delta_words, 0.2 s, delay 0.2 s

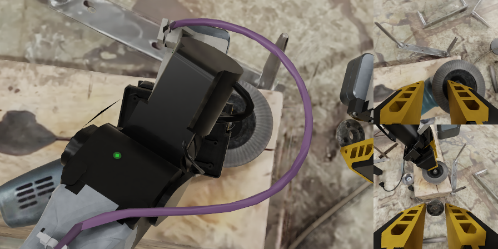R 151 797 236, -70 69 19, 28 2 96, 29. L -6 854 278, 15 84 53, 97 0 -26, 37. Camera 1091, -1 96 29, 100 1 0

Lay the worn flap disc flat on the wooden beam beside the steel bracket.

R tipaway 0 close 29 L left 3 up 9 away 2 tipaway 0 close 37
